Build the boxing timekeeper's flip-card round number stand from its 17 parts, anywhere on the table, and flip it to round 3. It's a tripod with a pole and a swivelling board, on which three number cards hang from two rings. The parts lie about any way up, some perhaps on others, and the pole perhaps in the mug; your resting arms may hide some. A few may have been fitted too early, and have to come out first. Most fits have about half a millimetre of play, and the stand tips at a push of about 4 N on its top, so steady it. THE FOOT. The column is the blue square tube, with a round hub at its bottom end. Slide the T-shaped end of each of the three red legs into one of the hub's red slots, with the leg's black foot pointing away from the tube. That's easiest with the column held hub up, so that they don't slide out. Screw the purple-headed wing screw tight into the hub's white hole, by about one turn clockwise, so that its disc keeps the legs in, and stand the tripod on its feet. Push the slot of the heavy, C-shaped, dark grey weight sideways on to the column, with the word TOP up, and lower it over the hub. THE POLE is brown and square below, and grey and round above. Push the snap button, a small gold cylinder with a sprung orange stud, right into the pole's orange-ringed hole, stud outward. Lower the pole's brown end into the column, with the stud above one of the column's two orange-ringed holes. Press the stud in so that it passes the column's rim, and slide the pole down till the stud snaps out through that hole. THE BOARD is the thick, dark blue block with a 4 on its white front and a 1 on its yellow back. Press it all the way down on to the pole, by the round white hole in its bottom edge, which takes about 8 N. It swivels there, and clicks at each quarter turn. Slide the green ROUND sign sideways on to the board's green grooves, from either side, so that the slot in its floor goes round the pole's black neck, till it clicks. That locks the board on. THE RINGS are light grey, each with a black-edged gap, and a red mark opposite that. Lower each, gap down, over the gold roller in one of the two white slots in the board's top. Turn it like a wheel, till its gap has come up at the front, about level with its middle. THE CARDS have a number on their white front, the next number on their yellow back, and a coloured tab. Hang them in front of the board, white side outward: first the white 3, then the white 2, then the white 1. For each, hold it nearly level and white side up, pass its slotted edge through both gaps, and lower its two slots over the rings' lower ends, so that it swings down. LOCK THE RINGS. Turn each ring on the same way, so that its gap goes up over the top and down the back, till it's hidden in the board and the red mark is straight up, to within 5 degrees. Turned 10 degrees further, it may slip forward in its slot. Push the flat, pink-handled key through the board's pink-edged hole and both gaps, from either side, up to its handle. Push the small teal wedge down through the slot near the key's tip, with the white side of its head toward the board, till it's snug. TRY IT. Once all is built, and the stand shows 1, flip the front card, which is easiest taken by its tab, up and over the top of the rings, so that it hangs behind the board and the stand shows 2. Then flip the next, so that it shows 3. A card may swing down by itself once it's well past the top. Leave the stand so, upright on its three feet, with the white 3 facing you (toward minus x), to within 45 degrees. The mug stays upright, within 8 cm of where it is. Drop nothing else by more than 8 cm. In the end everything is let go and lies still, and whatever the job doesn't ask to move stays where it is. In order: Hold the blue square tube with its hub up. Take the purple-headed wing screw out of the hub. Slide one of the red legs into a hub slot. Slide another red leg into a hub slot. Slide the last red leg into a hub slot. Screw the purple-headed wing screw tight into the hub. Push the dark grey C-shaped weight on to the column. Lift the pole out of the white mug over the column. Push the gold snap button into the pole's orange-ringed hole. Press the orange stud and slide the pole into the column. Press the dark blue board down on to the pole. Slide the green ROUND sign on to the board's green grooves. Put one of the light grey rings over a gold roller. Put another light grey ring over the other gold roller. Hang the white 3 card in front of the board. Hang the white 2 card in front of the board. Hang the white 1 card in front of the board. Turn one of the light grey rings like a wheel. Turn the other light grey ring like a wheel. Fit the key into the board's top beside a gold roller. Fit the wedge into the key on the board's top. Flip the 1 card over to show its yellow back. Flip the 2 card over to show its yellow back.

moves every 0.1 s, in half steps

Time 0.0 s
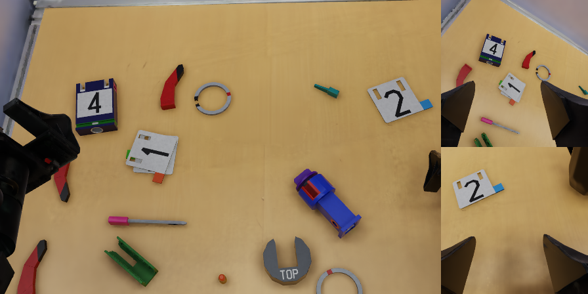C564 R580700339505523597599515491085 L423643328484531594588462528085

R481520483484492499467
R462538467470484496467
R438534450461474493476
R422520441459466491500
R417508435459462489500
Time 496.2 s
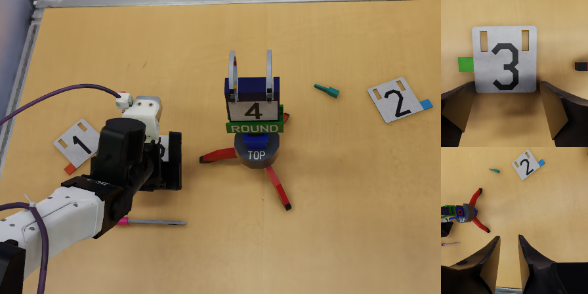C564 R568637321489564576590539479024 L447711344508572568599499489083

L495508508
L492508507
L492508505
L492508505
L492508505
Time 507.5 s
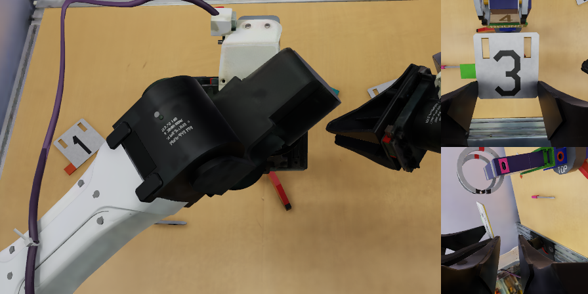C564 R521642323429546554540589477024 L494638319505576565600497495076

L499510516492498503490
L501512516
L501508518
L501508516
L501506514
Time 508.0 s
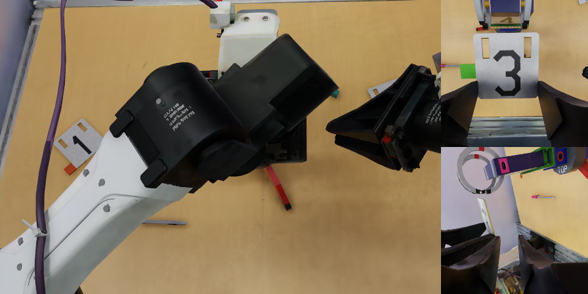C564 R521642323429546554540589477024 L494638320505578563600497496076

L501506510
L501506510
L501508510
L501508510
L501506508
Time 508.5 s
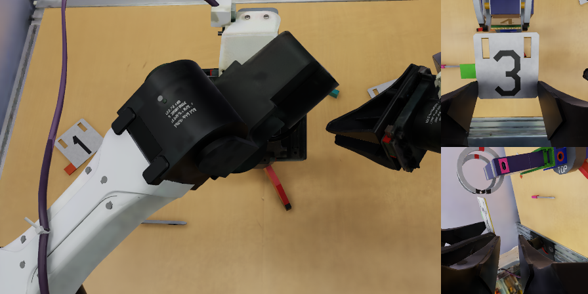C564 R521642323429546554540589477024 L494639321504578562600498496076

L500504506
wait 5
L500500494
L497500488
L499500490
L501500490
L501502492
L499504492
L496504494
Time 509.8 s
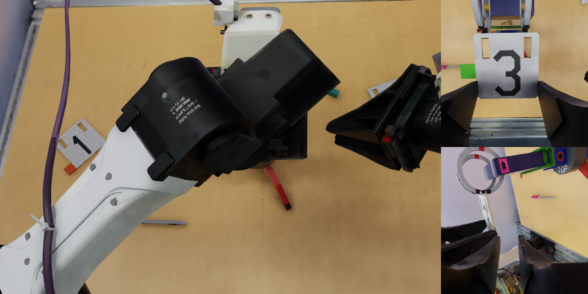C564 R521642323429546554540589477024 L494640321503578562600499496076

L494506496
L494498496
L494492498504498496490
L494484498506498494490
L494482498506498494490
L494482498504498494490
L496480498504498494490
L496482500504498494490
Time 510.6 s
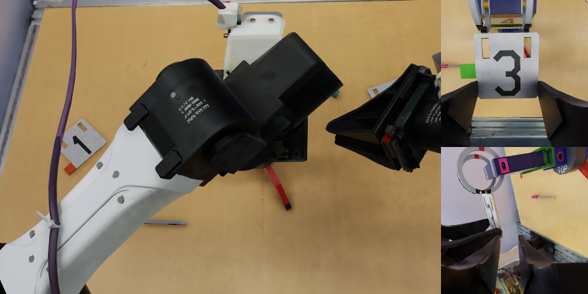C564 R521642323429546554540589477024 L494641321503579561600500496076

L496484500504500496490
L496492498
L496492498
L496492498
L496492498
L496492498
L496492498
L496494498
L496494498
L496494498
L498496500
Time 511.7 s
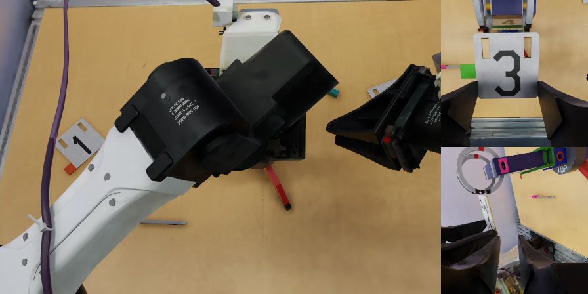C564 R521642323429546554540589477024 L494639321504578562600499496076

hold
hold
L502504502
L500504502
hold
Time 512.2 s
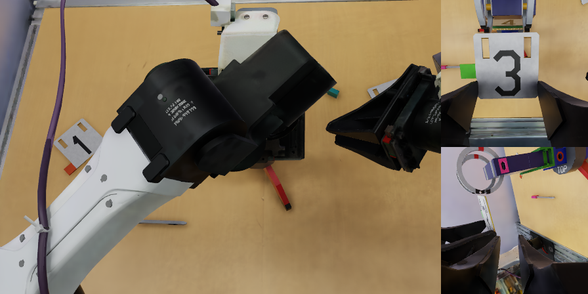C564 R521642323429546554540589477024 L494639321504578562600498496076

hold
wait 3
L500500506
L501500510
L503500514
L505498518
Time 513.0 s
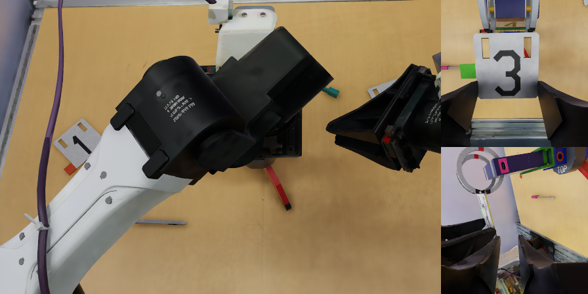C564 R521642323429546554540589477024 L493639322503578563600499496076

L509500513
L511502509
L510510503
L512510503
L512510503
L512510503
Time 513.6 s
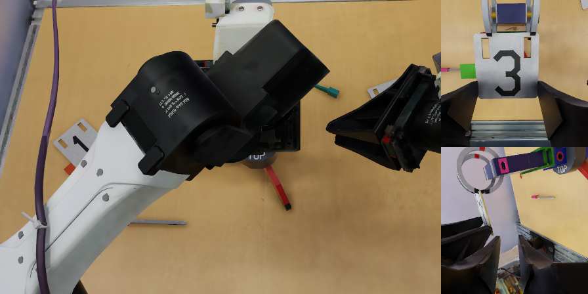C564 R521642323429546554540589477024 L493639324503577563600498496076

L512508503
L508504501
hold
L500498496
L498498496
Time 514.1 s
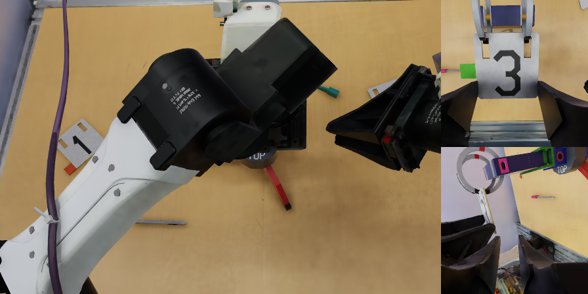C564 R521642323429546554540589477024 L494639324504578563600498496076

L498500496
L498500496
L498500496
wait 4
L500500504504498500490
L501500512
L501500518508498499490
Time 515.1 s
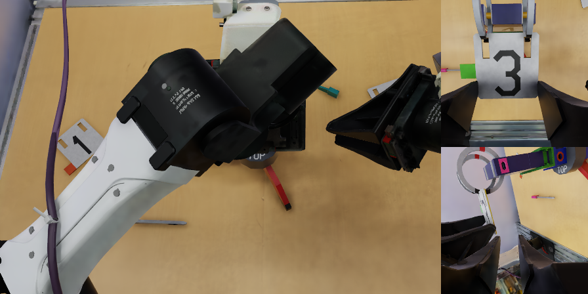C564 R521642323429546554540589477024 L494640324504578562600499496076

L501500518508498499490
L501500518508498499490
L497494514508498499490
L497492512508498499490
L495494512508496499490
